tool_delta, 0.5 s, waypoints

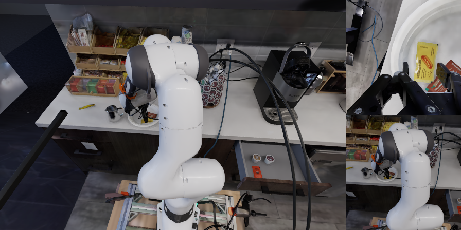R -171 809 705, 2 100 -2, -24 2 97, 49. Camera 852, 0 74 67, 100 0 0

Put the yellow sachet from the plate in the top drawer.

R502511528498501499499
